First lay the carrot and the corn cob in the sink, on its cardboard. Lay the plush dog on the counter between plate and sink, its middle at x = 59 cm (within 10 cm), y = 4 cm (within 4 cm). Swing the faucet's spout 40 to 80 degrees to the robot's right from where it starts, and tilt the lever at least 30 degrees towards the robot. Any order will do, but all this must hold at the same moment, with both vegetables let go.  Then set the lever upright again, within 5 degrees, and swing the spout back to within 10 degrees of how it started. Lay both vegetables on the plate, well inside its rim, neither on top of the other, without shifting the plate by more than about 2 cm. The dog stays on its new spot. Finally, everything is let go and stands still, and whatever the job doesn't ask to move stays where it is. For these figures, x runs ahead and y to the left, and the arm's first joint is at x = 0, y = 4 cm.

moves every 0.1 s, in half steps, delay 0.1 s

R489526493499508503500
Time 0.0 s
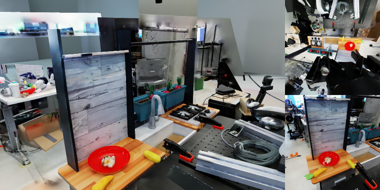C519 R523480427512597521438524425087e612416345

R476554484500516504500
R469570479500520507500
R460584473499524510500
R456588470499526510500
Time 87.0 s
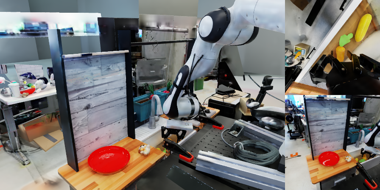C519 R543656490489599506401489503049e579500428

R489522521508504502460
R490520518508504502461
R491520515508504502470
R492520514508502502475
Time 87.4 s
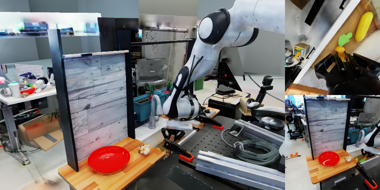C519 R542656490489599506401489503025e579501428

R492518514507502500475
R494502513507502500475
R495484510
R497454507
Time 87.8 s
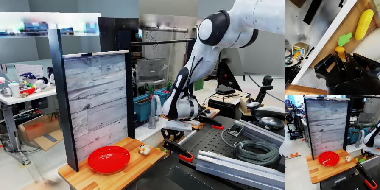C519 R541656492488599509401487504025e579501428

R502426503
R506430499
R511440491
R514460484
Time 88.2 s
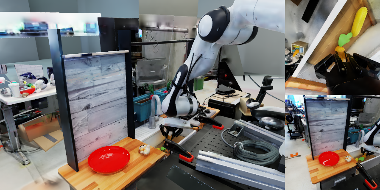C519 R539650494487598511401486503025e578498428

R516474481
R515482482
R514482484
R512482488
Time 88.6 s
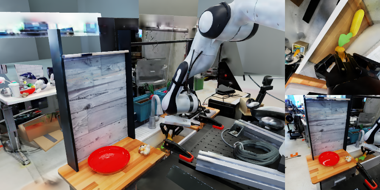C519 R540649493487599510401487504025e578495428

R509486492
R506492494
R502498496
hold
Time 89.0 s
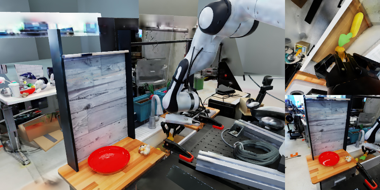C519 R541647492489599510401488503025e578492428

R498504501
R498504504
R498504504
R498504504
R498504504
R498504504
R498504504
R498504504
R512472504499500503490
R525440503496500505490
R549404491491500508490
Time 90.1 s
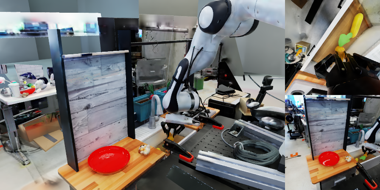C519 R542646493489599510401488504025e580489428

R570374476486498511490
R554362434480494510490
R532360399479490508490
R511396402482488504490
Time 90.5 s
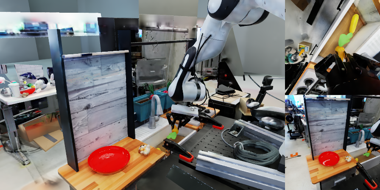C519 R550631492484598507402484508025e586478428

R480420395487486501490
R465442397490486499490
R455452396492486498490
R465460420493490497490
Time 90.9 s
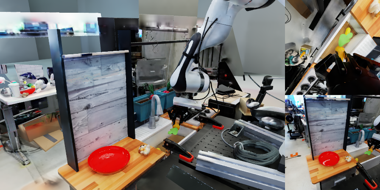C519 R545622479484599502401484503025e588466425

R459462429496494498490
R454464432500494496490
R447466429500494496490
R460470442501496495490
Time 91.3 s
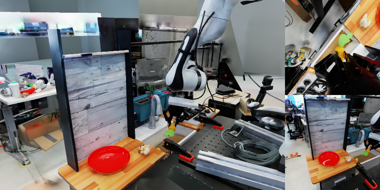C519 R537619469485599500401485500025e582461421

R456472443502496496490
R452474445502496496490
R445476440502494496490
R459480452502496496490
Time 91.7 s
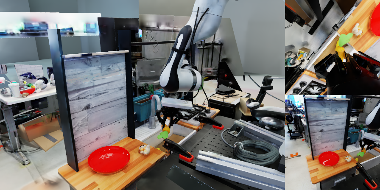C519 R529618461486599500401486498025e575459416

R452482452502496496490
R448486452502496496490
R438488449502494496490
R452488459503496498490
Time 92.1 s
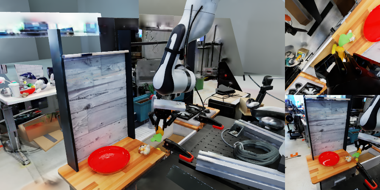C519 R520617454488599500401488496025e568458412

R444492462503496498490
R439496465503496498490
R429502461503494498490
R442502470503496498490
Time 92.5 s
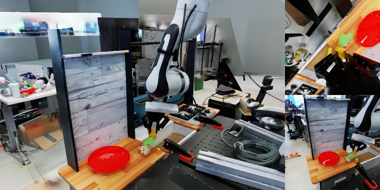C519 R511617448489599502401489493025e561458406

R437512470503494498490
R433520471503494498490
R423526470503494498490
R439526476
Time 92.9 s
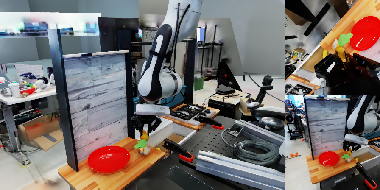C519 R501617442489599504401489490025e555460401

R434528472501496497490
R433530471501496495490
R424532467501494495490
R439528474500494496490
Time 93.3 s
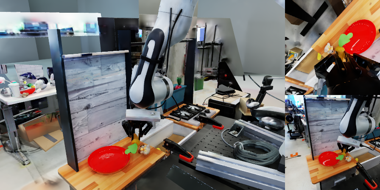C519 R491620437489599506401490488025e548464396

R437534470499494494490
R440538471499496494490
R441540473500496493490
R449536477500496493490
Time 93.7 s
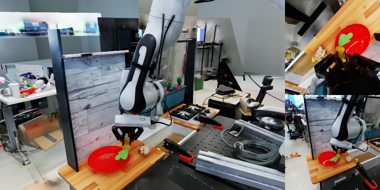C519 R481623432489599507402490486025e543469391

R457538479499496494490
R467538485499496494490
R475538490499498494490
R481536493499498494490
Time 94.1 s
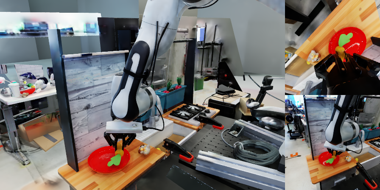C519 R475627429490599508402491484025e539473388

R485530495497498495490
R490528495497498495490
R493528497497500495490
R496528498496500493490
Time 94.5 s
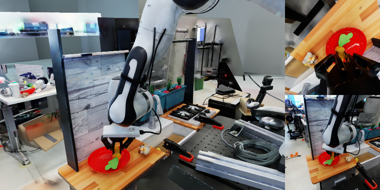C519 R473630428490599508402491483025e537477387

R498530497496500493490
R498526497497500495490
R501520497497500495527
R503516498497500495527
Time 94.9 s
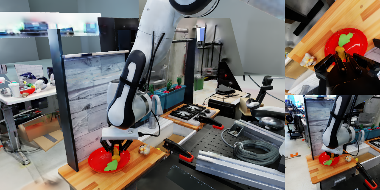C519 R472632428490599508402492483025e537479387

R503514498497500495527
R503512498497500495519
R503510498497500495510
R503508498
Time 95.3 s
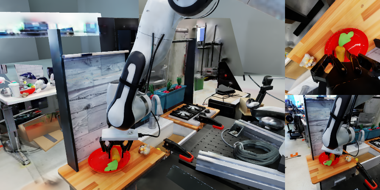C519 R472633428491599507402493484052e537480387

R502506499
hold
hold
hold
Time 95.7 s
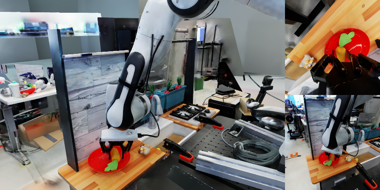C519 R472634428492599507402494484052e537481387

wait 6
R511470507
R521442515500504500500
R542430531501508502500
R562426540500510500500
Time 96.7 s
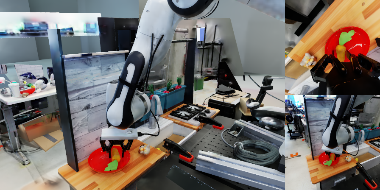C519 R473631431492599508401493485052e538478388

R577432542498512501500
R586444546498512501500
R590454548498514504500
R587460547499512505500
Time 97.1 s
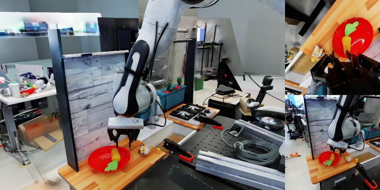C519 R483624439494599508400495494052e541471391

R587470547500510507506
R586476546501510509506
R582482542501508509505
R579490538501508509500
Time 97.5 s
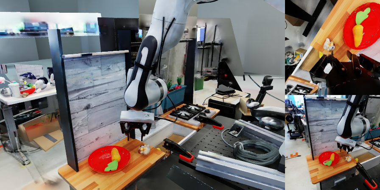C519 R496623448494599509400494503058e546468396

R577498538502508511500
R576502536502508511500
R571512536502506511500
R568522538502506511500
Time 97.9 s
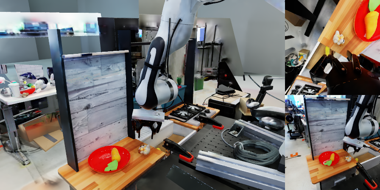C519 R508625455494599510401492510058e552468403

R562532540502506511500
R552548543502506511500
R542556542502506511500
R528558542502504511500
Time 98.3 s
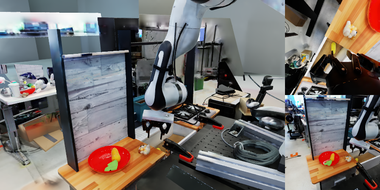C519 R519630461493599510402491517058e557471410

R513550537502502511500
R502548529501500509500
R493542523502498508500
R490538518502498508500
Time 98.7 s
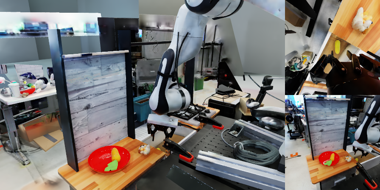C519 R523637465492599509403490520058e559478415

R487534513502496508500
R488528512502496508500
R489524513502496508500
R492522514502496508500
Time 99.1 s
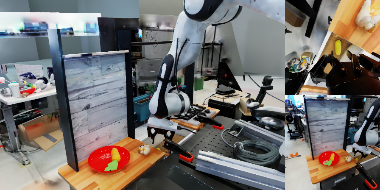C519 R523642466492599509403490521058e559482416

R492520514502496508500
R493520511502496508500
R492514510504496507500
R491508508504496507500
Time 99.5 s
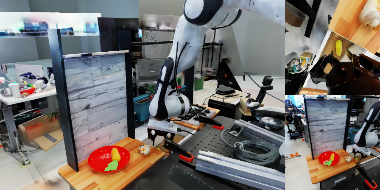C519 R524645467492599509403490521058e560485417

R490504506504494507500
R490500506504494507500
R490500506504494507500
R490498506504496507500
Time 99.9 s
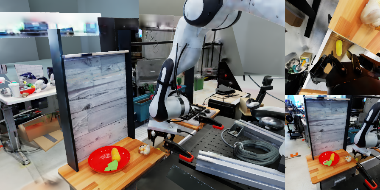C519 R523645467491599509403489521058e560486417

R493500504503496505500
R498500504
hold
hold
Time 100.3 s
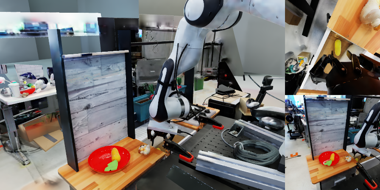C519 R522645468489599510403487519058e561486418

hold
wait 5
R494526501
R487552501501498497500
R490566503
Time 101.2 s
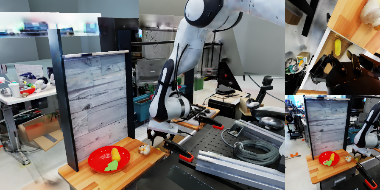C519 R522647468488599510403487519058e561489418

R493570504500496500500
R499560505
R498548508
R499532510500498500460
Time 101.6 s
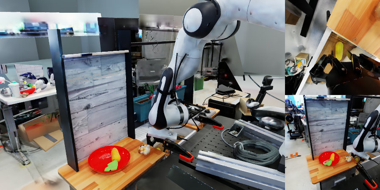C519 R522656467489599510402487518058e560496418

R497522511500498500460
R498512508500498500460
R500508507500500500460
R502504503500500500465
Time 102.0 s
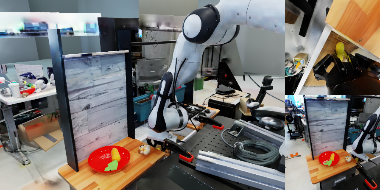C519 R521658468488599510402486517026e560499418

R502504503499500498475
R503504501499500498478
R503504501499500498478
R503488501499500498478
R503474501
R503444501
R504414500
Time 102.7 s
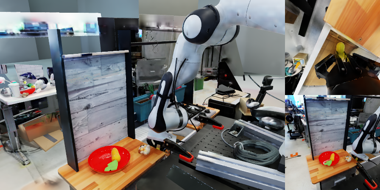C519 R520657469488599511403486517022e560498418

R507420496
R512434488
R516456483
R518474480495498496490
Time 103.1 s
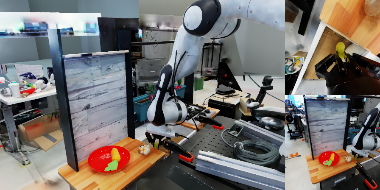C519 R519649471487598512403485517022e560492418

R518482480495498496490
R516484483
R512482488
R507484493
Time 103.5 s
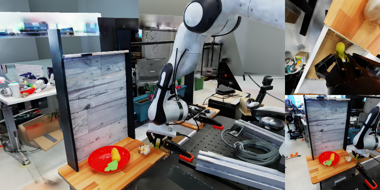C519 R521648469488599511402486517022e560490418

R502490496
R502496499
hold
R498504501
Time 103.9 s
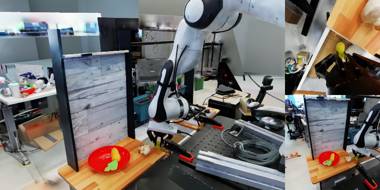C519 R521646468489599510402487517022e561487418

R498506501
R497506502
R497506502
R497506502
R497506502
R497506502
R497504502
R507472500504498500490
R517440497509494499490
R509398485513486499490
R502362473518480499490
R475366459515478498490
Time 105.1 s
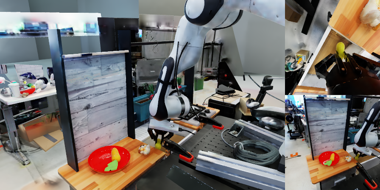C519 R522639469488598513402487511022e560481416

R455382450510480497490
R440404448508484498490
R459436459505490497490
R458454462501494497490
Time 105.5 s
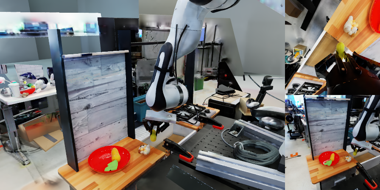C519 R512625463487598516401486500022e556470409

R452462464499496498490
R438462463499496498490
R450466472
R440468471499500498490
